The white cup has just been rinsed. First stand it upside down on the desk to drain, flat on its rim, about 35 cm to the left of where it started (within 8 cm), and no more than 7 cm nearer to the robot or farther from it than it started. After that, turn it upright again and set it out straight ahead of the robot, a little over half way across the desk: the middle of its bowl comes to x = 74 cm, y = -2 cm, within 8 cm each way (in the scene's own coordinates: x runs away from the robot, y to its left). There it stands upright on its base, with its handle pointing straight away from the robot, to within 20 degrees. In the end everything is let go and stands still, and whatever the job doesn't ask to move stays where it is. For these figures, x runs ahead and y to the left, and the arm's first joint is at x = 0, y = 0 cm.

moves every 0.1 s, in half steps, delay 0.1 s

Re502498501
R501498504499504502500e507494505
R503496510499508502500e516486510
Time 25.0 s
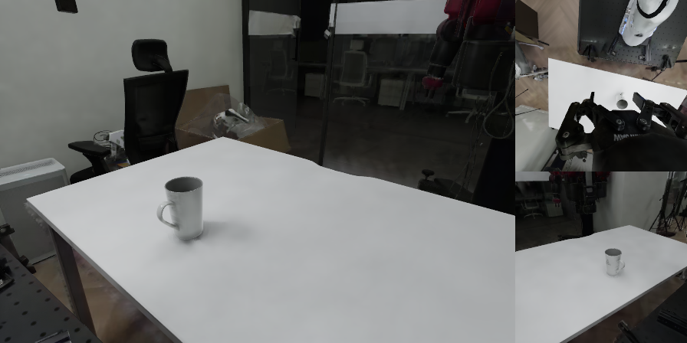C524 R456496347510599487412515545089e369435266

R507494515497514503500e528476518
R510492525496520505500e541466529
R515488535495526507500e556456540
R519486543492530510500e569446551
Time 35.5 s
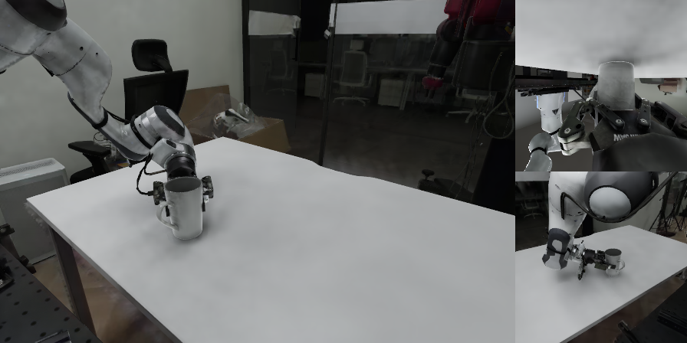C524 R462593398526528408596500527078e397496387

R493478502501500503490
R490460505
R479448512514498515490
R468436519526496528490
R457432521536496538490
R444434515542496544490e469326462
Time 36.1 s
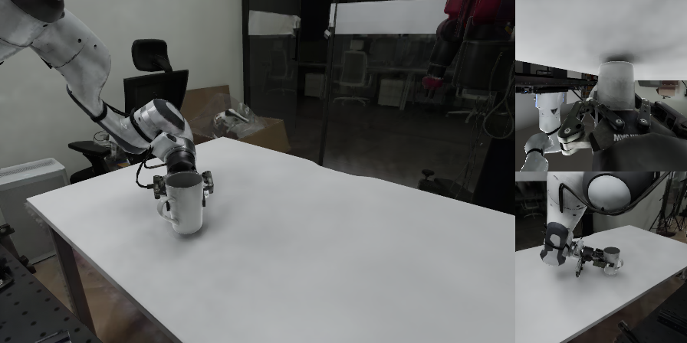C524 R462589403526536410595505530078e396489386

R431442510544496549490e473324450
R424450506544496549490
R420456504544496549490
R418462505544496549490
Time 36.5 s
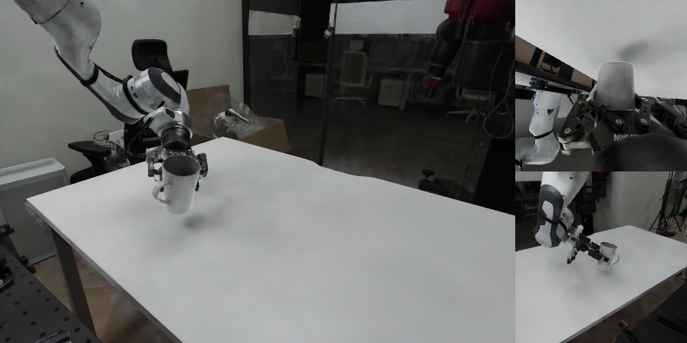C524 R457584408520555419593516534078e395473383

R413466508544494549490
R411468514544494549490
R406470516546494550490
R404472522546494550490
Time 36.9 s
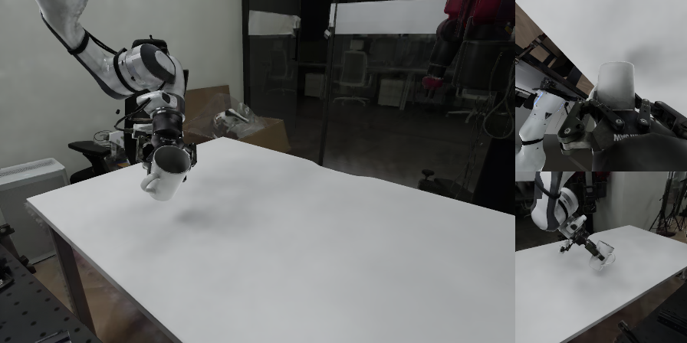C524 R448580413509573432587528541078e395458376

R405474524546496550490
R404474526546496550490
R405476529548496550490
R405476529548496550490
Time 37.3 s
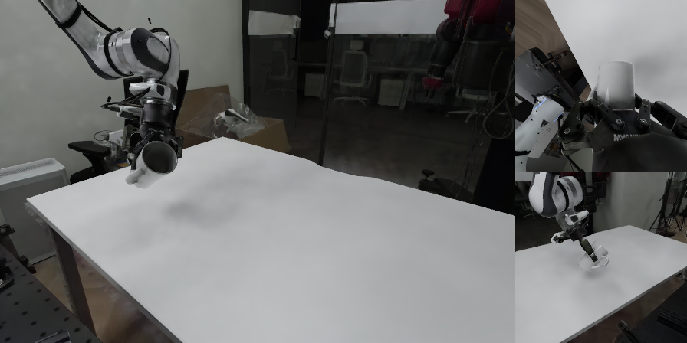C524 R436579419493585448578537550078e398448370

R405478531547496548490
R407478531547496548490
R406482533548496546490
R408484534548496546490
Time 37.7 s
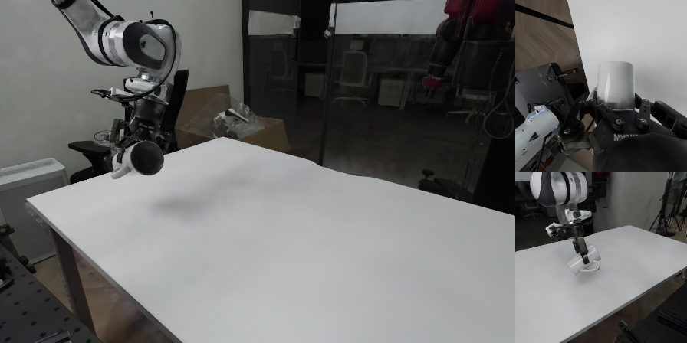C524 R424578426474590466567542560078e401442365

R410486534546496544490
R414486534546498544490
R416488535547498542490
R419490533547498542490
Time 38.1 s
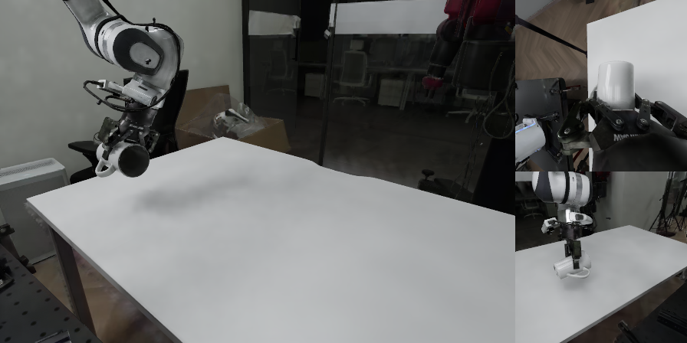C524 R409578434452587485554542573078e405441363

R423492533545498541490
R428494532545498541490
R431500533544500538490
R436508533543500540490
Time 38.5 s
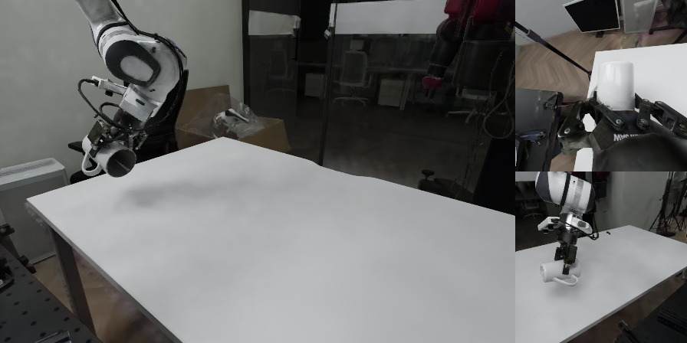C524 R399577440436577499544537582078e408441363

R436514531541500540490
R439518530541498542490
R443518531541498542490
R448520535541498542490
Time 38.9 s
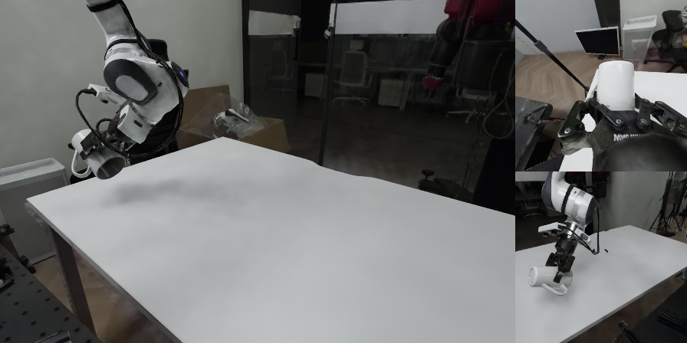C524 R389579445422562512535527589078e412446366

R452522534541500542490
R457524534540500543490
R462528531540500543490
R464532530540500543490
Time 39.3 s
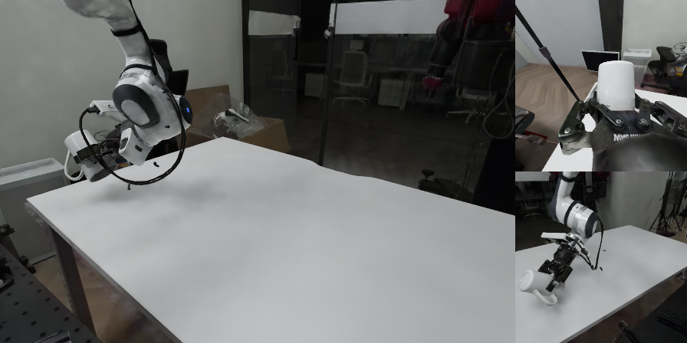C524 R381581449411541519527515595078e418455372

R472540526534502537490
R477546524526502530490
R481546519520504522490
R483540518515504518490
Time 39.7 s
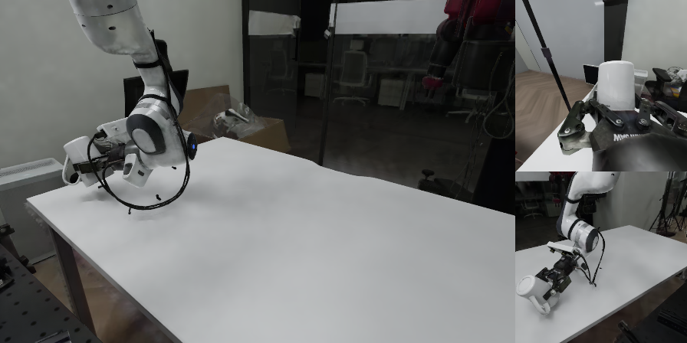C524 R377586452405521522524503597078e425468377

R485528512509504511490
R490522509504504508490
R492518506502504505490
R495518502501504504490
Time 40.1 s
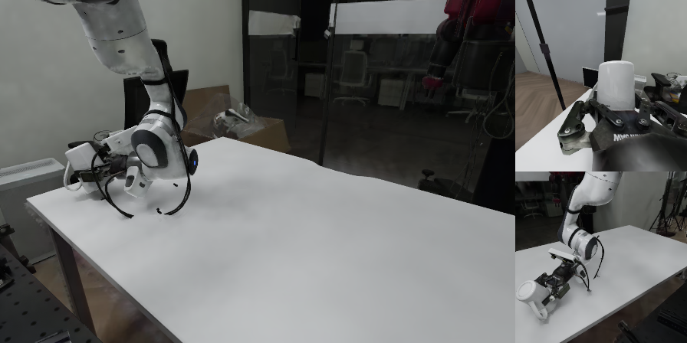C524 R376591454404515523523499597078e427476379

R494520498499504504490
R495524496499506504490
R494522494499504504490
R494516494499504504490
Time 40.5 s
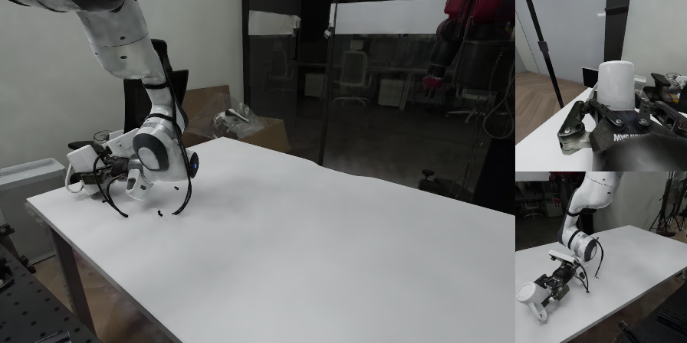C524 R376592455404514523523499597078e427479380

R494514494497506501490
R494514492497506501490
R494514492497506501490
R494514492
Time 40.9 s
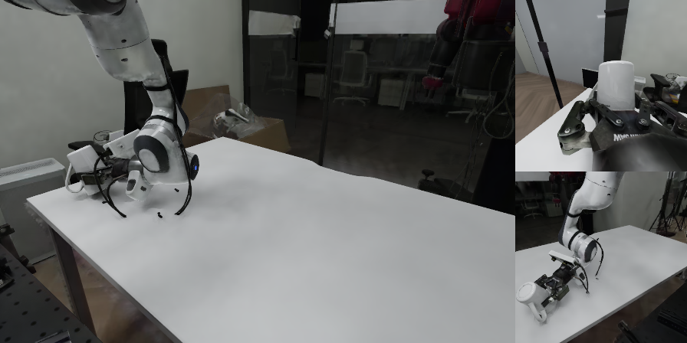C524 R376593455404513524524499597078e427480380

R495514490
R496514488
R496514488
R498514489
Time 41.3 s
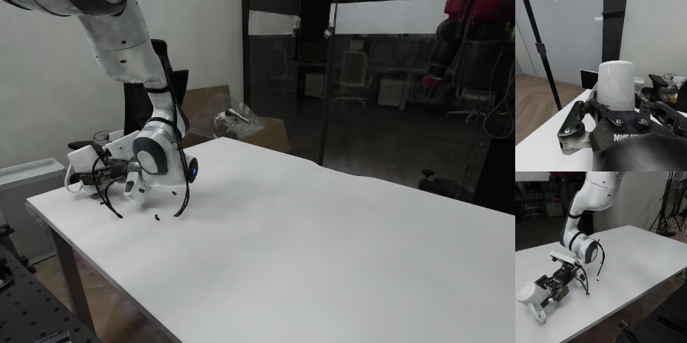C524 R375593456404512526526499597078e427480380

R498514489
R498514489
R503526492498498495490
R508536496496498494490
R515540493496498492490
R522546491495498490490
R532548486494498487490
R544550483494498485490
R551554482493498483490
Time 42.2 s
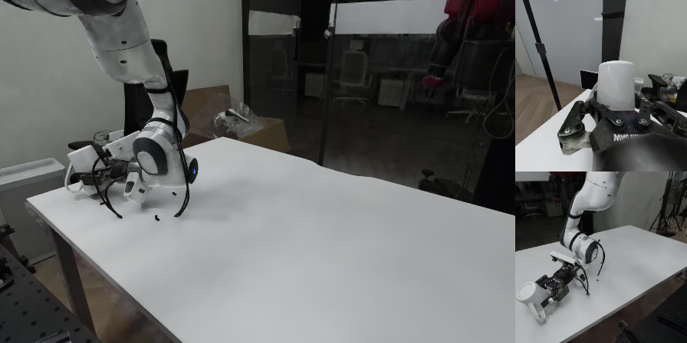C524 R376593455404511526526499597078e428480380

R551554480492498480490
R547552480493496478490
R538546481495496479490
R531536483494494481490
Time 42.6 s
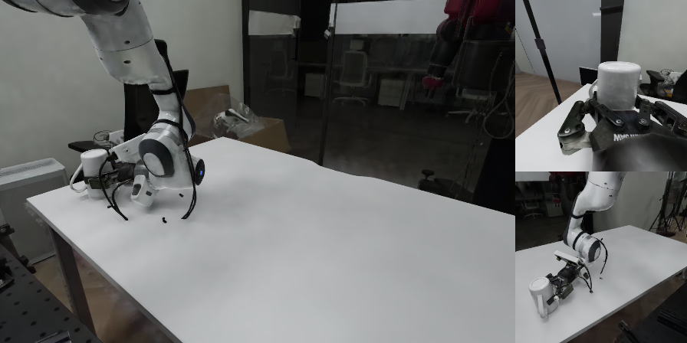C524 R381596454405515527528500596078e428480380

R531534483494494481490
R534532482495494479490
R538532481493494478490
R536528483493494478490
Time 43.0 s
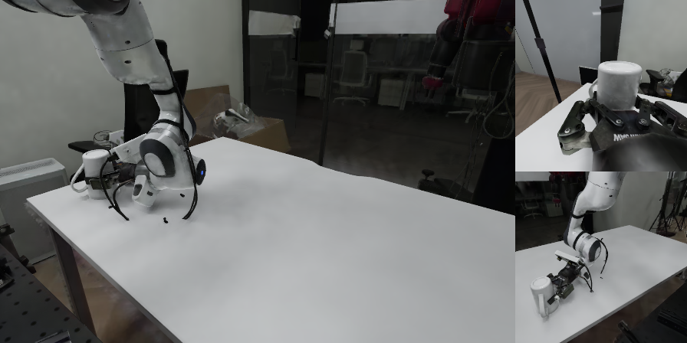C524 R382596454405516527528500596078e428480380

R531526483495494479490
R524524485494494481490
R517520487495494484490
R512518489494494485490
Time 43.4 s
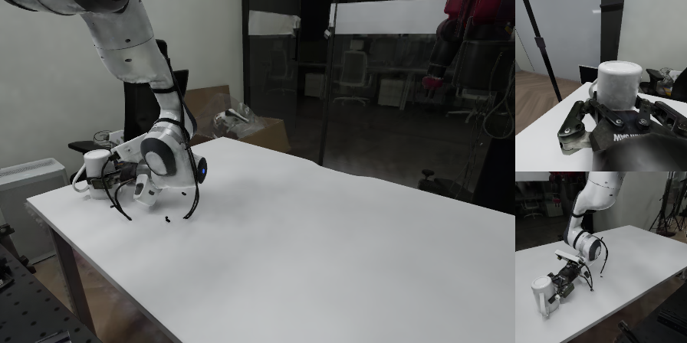C524 R383596454405517527527500596078e428480380

R507516492494494485490
R505516493494494485490
R505516493494494485490
R505516493494494485490
R505516493494494485490
R505516493494494485490
R506516494496494486490
R506516494496496488490
R507516492495496490490
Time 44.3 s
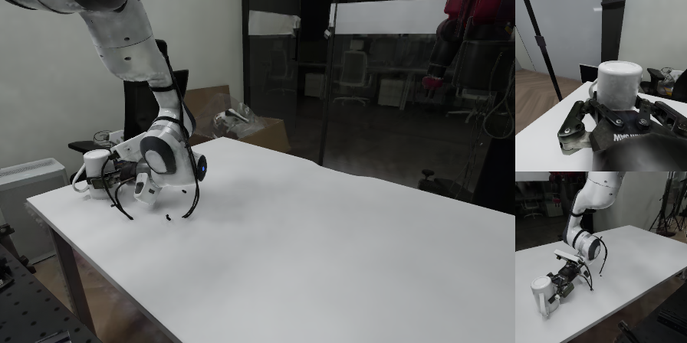C524 R383596454405518526526499596078e428479380

R507516492495496490490
R503506497498498495514
R500498500500500500510
R500496500500500500511
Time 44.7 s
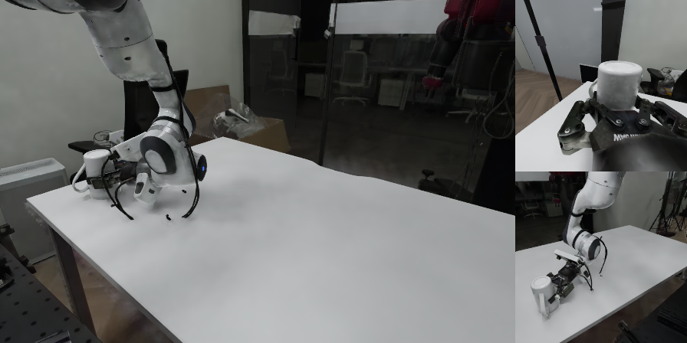C524 R383596454405518526526499596081e428479380

R500496500500500500505
R507492498501500503500
R514486496
R532472492501500509500
R551458486504498514500
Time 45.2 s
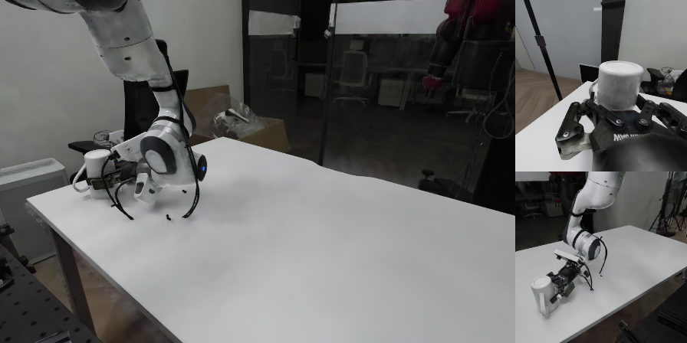C524 R383596454405518526527499596088e429479379

R575436479504494520500
R595424476504488525500
R598422479504482525500
R594428484502478524500
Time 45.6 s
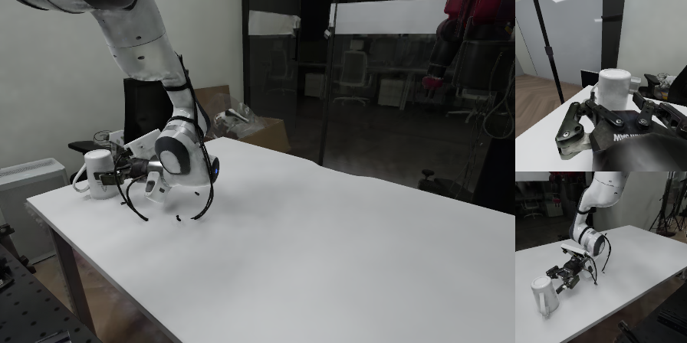C524 R394587452403508525525498597088e435480377

R560454491500480517500
R531480496499484510500
R508496496496488505500
R499500496496490505500
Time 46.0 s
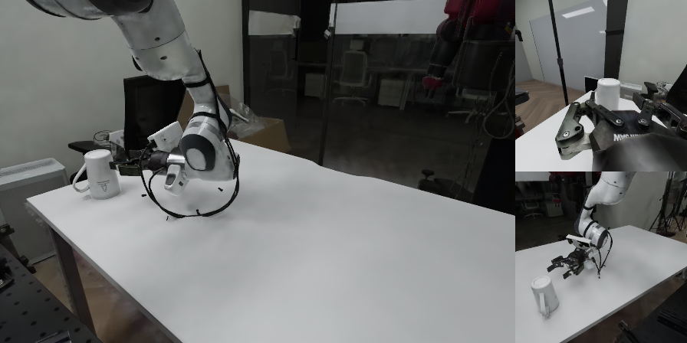C524 R402581451402502521521498598088e439482375

R498498495497490503500
R499496496497492503500
R501496498497494501500
hold
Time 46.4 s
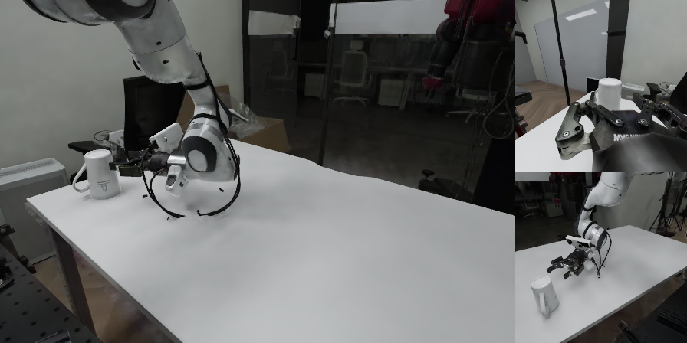C524 R402581451402501518518499598088e440483375

hold
hold
hold
hold
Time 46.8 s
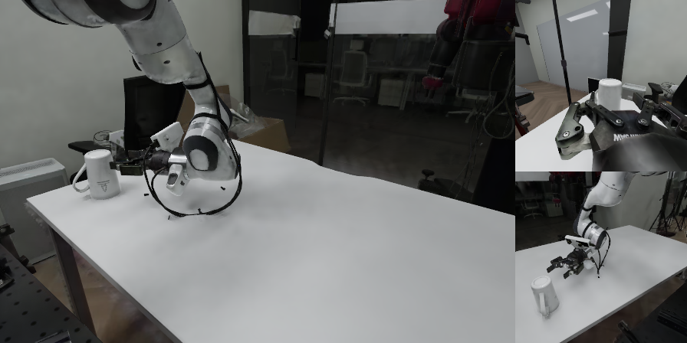C524 R402581451401501517517500599088e439484376

hold
R494500500
R487500500
R471502505
R455504508
R439510511
R432514513
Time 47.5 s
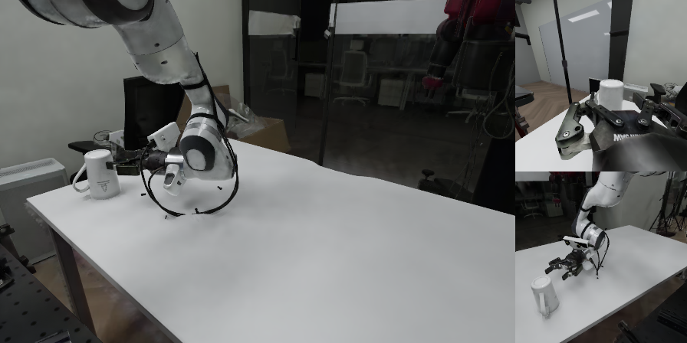C524 R398581451401500515515500599088e438484376

R442516514500506500500
R452518515501508498500
R464520517501510498500
R471520517501512498500
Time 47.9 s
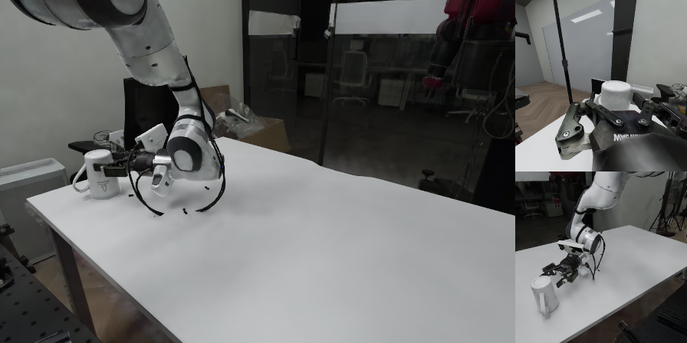C524 R389583451401500512512501599088e435485378

R475518517503512499500
R478516516503512499500
R480514514503510499500
R482514515504510499500
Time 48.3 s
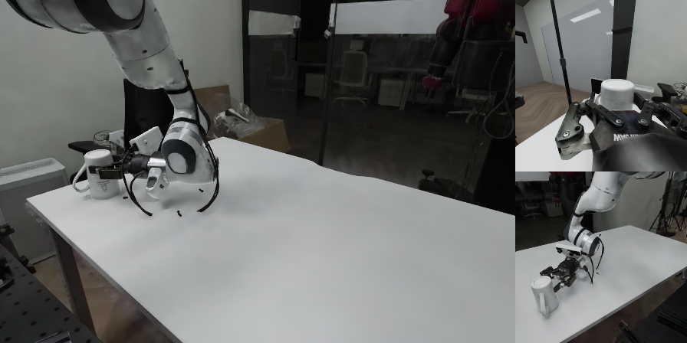C524 R386585452401500512512502599088e434486379

R482516515504510499500
R484516516505510498500
R488514515505510498500
R492510516505510498500
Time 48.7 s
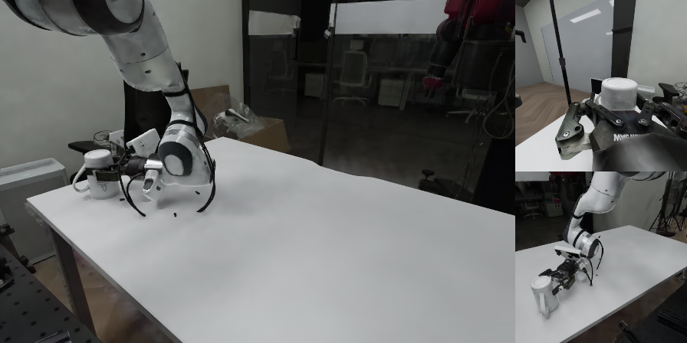C524 R383587452401500512512502599088e433487379

R497508516503510497500
R497506516503510497500
R497506516503510497500
R497506516504510499500
R497504509503508499500
